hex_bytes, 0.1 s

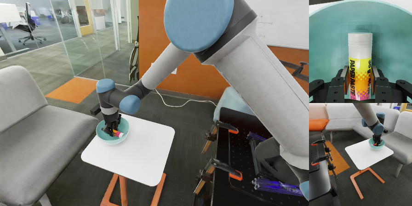R -185 582 490, 0 100 0, 39 0 92, 27. Camera 620, 4 61 79, 100 -6 0

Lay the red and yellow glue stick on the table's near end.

7DE804716800800800FFF
